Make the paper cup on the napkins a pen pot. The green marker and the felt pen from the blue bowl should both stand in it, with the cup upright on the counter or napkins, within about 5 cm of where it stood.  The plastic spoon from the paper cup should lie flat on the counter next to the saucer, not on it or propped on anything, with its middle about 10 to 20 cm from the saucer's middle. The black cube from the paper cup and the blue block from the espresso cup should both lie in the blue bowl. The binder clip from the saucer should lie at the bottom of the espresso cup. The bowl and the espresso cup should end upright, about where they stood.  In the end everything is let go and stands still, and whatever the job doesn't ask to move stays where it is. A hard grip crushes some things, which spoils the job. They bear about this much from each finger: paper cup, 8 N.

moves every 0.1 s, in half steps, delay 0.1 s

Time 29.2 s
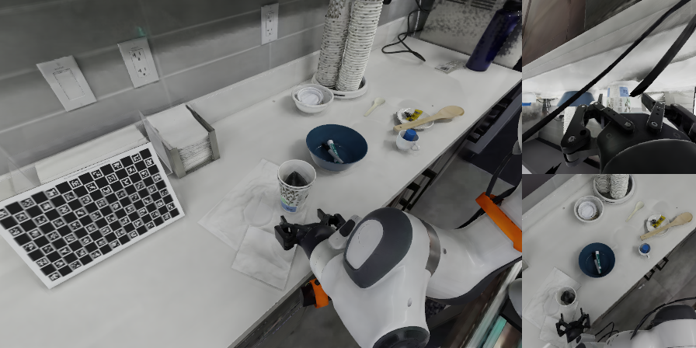C548 R522634344481550585402500479087e610509304

R474516570
R468520564
R466524554497494499500
R465526542497494499500
R467528534497492499500
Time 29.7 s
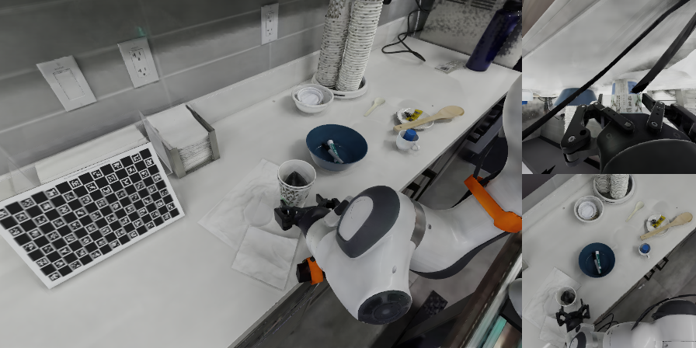C548 R522633355483549586402500480087e610509306

R467528526497492499500
R469528525496494501500
R469528523496494501500
R469526523496494501500
R470526524496494501500
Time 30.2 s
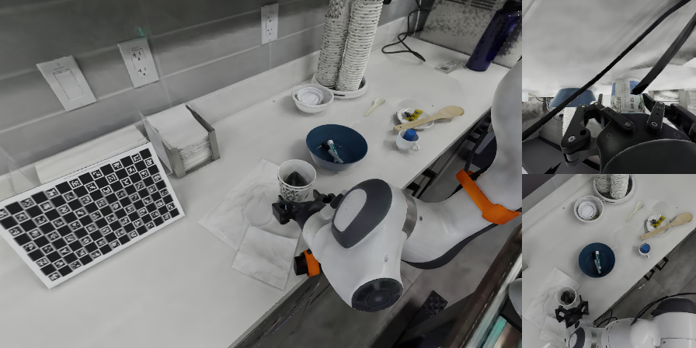C548 R521634358482549586402500480087e609510308

R472526523497494499500
R473526518497494499500
R473526513497494499500
R473524510496494501500
R475524509496494501500
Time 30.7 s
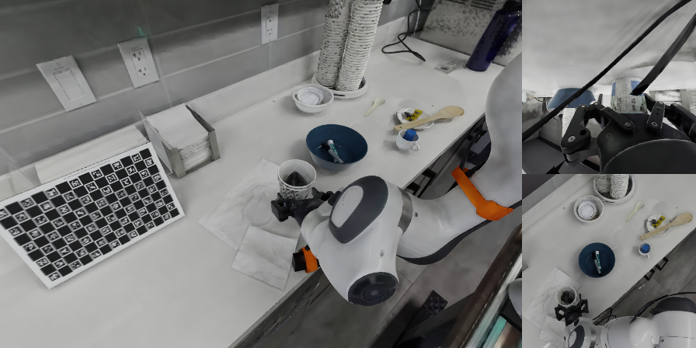C548 R521634359482549586402500480087e608511309

R475522509496494501482
R479520509497496499482
R486516507497496499484
R492510503499498498494
R497504499
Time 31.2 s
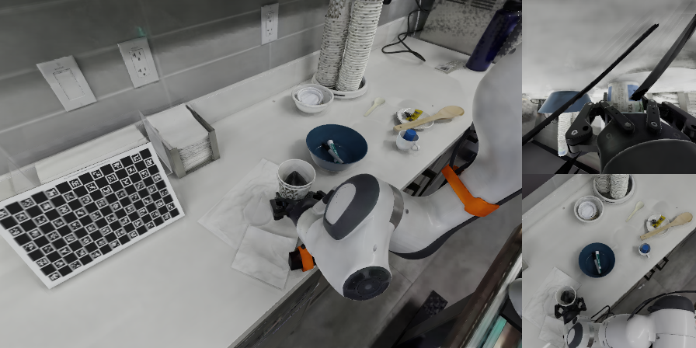C548 R518637361480550584403500477069e607512310

hold
R501496497
R501494497
R502494496
R502494496
R502496496
R502496496
R502496496
R503496498
R503496498
R503496498
R503496498
R504496499
R504496499
R504496499
R504498499
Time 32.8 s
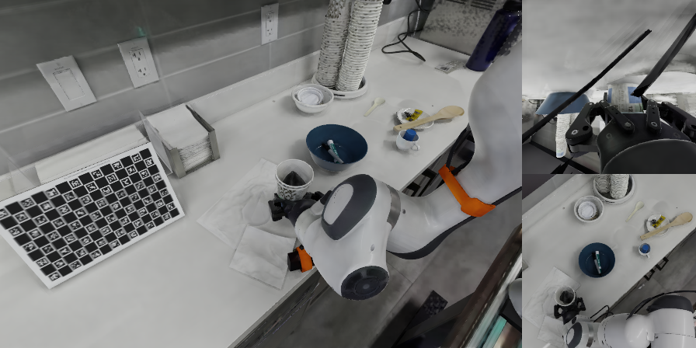C548 R517637361480550584403500477068e606513310

R506498501
R506500501
R506500501
R506494501
R503488501
R503468501
R503452501
R502432499501500497500
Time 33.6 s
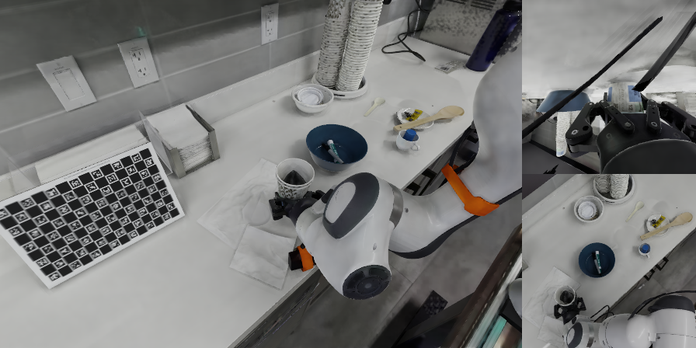C548 R517635361480550584403500477068e608511310

R501422494501500494500
R500424488505500485500
R498432482506498477500
R496444476510498465500
R491454472514498455500
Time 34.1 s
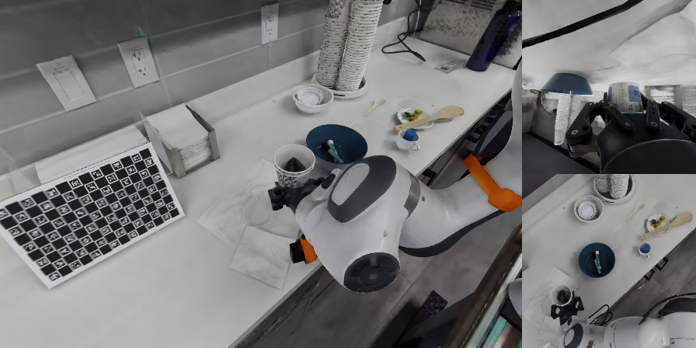C548 R517623359483550585403509476068e613507307

R485458469515498450500
R477462469515496447500
R473468470515496447500
R470474472515498447500
R468482473515500447500
